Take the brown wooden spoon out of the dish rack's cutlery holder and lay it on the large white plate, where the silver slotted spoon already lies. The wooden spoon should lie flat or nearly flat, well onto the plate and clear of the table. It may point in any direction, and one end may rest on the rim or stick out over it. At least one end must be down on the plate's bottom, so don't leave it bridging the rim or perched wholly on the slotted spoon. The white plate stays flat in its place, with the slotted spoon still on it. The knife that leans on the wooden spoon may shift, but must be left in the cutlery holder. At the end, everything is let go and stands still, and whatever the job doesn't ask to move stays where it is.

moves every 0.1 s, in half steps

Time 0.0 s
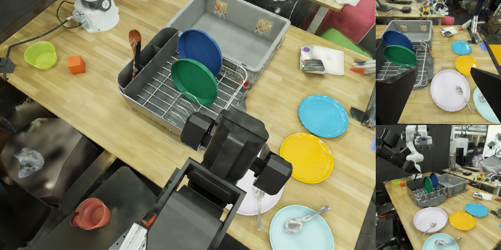C565 R525607298542562566585500447087

R492500510500498500478
R484500519503494499479
R468500537503490499492
R458500550505486498509
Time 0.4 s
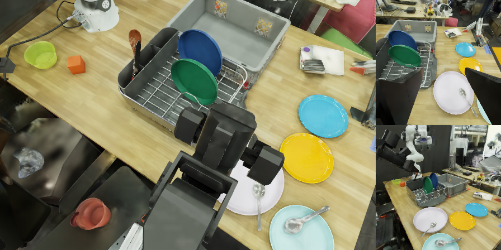C565 R520608303539561569588499452066

R440502569507482499500
R430506580508480497500
R419510588507480499500
R416514591509480499500
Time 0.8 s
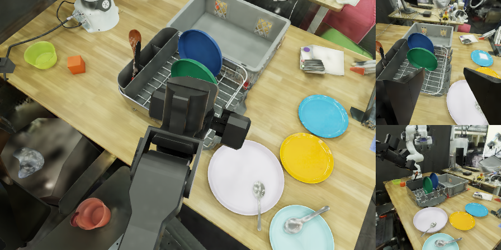C565 R506610320530557577593500464064

R414516593509482499500
R414518591510482497500
R417524590509486499500
R417526590511488500500
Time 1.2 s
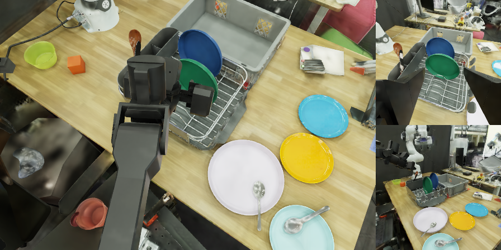C565 R489615338521552583597500475064

R419528588511490500500
R418530588511490500500
R419536588508492501500
R421538589508494501500
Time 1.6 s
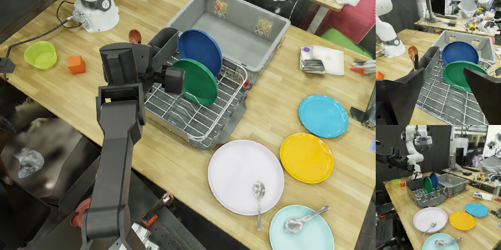C565 R472623356515547587598501482064

R428540590508496501500
R431540587510498502500
R443534578508498501500
R455530570508500501500
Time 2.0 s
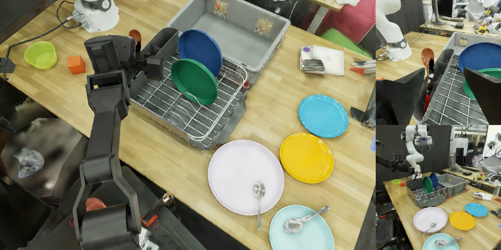C565 R459632372514542590599502484064

R468522558
R476516549
R487510532
R492506520500498500500
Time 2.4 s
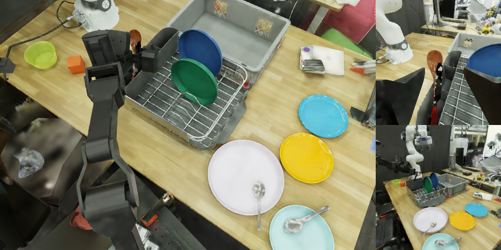C565 R455636381514541590599503484064

R494502509
R497498503
hold
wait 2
R496502509
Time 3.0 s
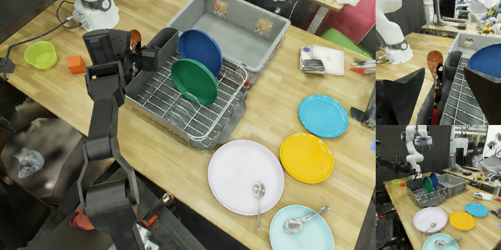C565 R455636382514541590599503484064

R494506519502498501500
R489514532501496503500
R491516539501496503500
R493514545504496501500
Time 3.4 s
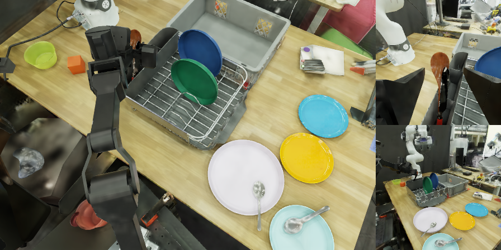C565 R453639388511540591599505486064

R495516545
R497516540
R502512533
R502510527
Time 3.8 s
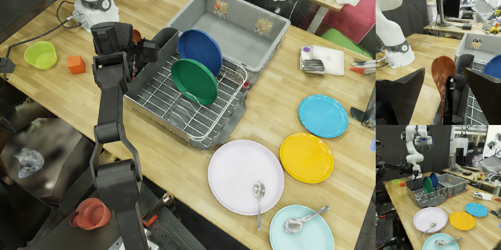C565 R453642396511540591599505487064

R502508522
R501506513
R501504509
R500502504500500500460
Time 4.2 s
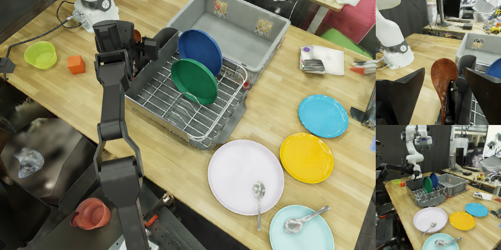C565 R453644398511540591599505487057

R501502503500500500460
R502500501500500500474
R500500500500500500488
R500500500500500500489
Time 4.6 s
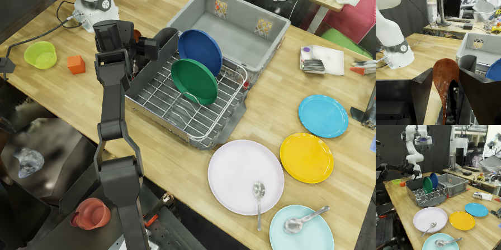C565 R453644398510540591599505487036

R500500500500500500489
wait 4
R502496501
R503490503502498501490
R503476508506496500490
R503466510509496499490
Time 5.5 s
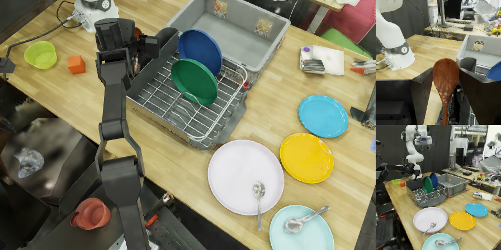C565 R454641399509538592599505488035

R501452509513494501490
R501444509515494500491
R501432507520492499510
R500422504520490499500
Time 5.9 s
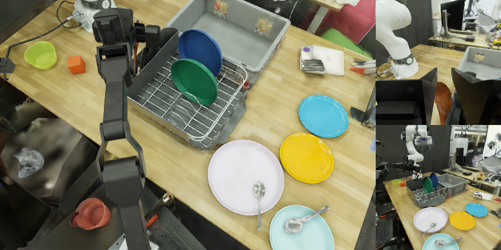C565 R454629402504527596600506494022

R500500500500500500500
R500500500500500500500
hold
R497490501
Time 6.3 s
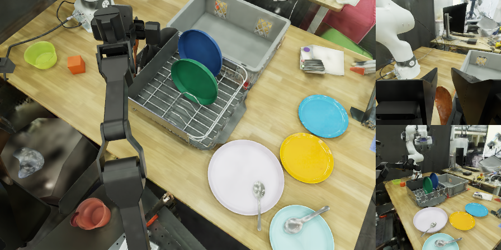C565 R454628402503526597600506495022

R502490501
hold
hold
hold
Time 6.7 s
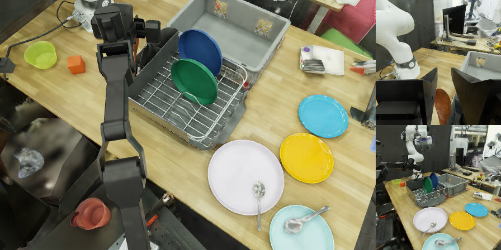C565 R454627402503525597600506495022

R500508496498496499536
R499516491494492500536
R496532483487486499522
R496540477483480500500
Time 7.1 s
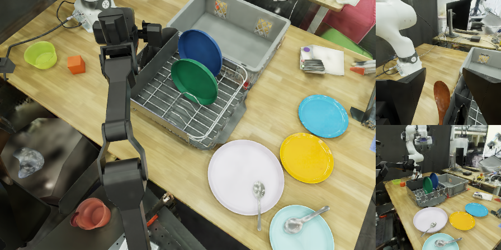C565 R454631399497531595600506501059

R496542479486478499500
R496540483486480499500
R498528488489488500500
R499516493494492500500
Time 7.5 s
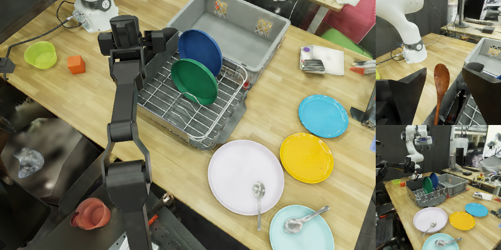C565 R454638396486539591599507512058

R499504497
hold
hold
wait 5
R499508504499498502495
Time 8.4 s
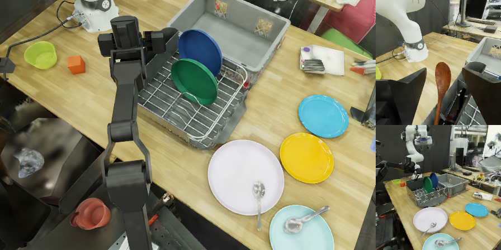C565 R453639396485540591599507514057

R500514506497496501495
R499522513495492502500
R495524517495490502500
R495522517497492501500
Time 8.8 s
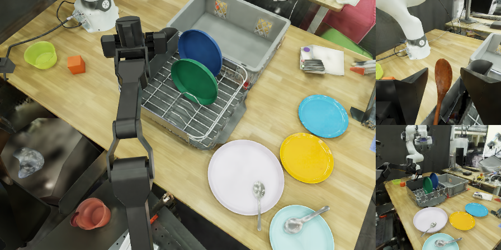C565 R453643398480542588598509518053

R496518516
R496510511
R499506508
R499502504500500500460
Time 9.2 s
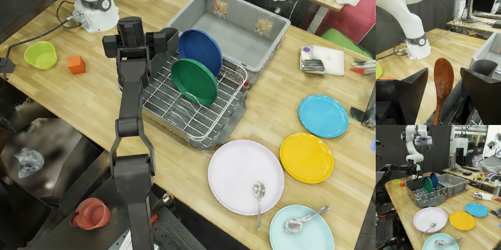C565 R453645400479542588598509519046

R502500501500500500460
R500502500498500499461
R502504501498500499483
R500500500500500500493
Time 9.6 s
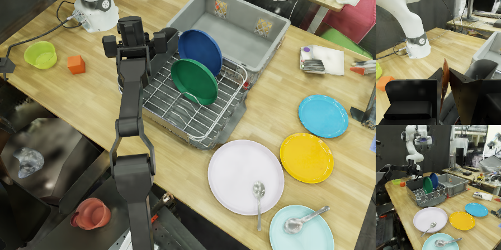C565 R452645400479543588598509519007

R500500500500500500493
R498500499500500500493
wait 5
R502492501504500500493
R501486503507500499493
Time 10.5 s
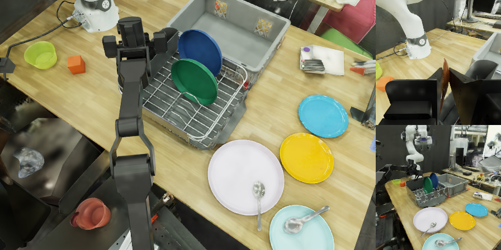C565 R452645400479541589598509519007

R502474505512502498493
R502462505514502497493
R502448505519504497494
R500440506519504497493
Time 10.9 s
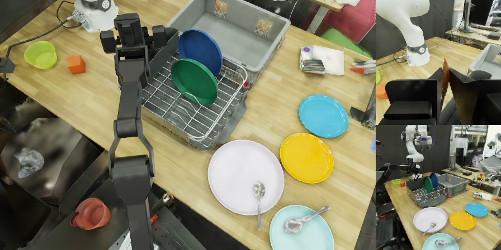C565 R453637402481532593598504519007

R500430504520504497494
R501422503520504497494
R501414496523504496494
R498412488524506494494
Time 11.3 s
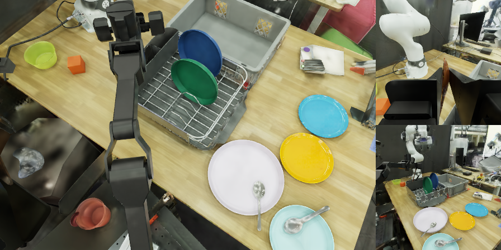C565 R453622402484519597599499516007

R499420487521506496494
R499426487518504498494
R501444492512502498494
R502456494507502499494
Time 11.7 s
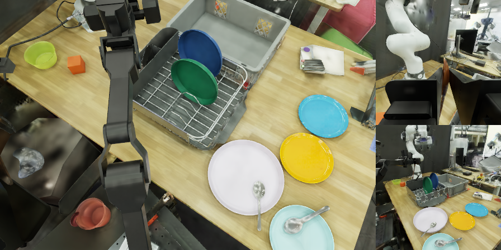C565 R452609401487509599599496514007

R501474496
R501490498
hold
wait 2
R504492489496500500494
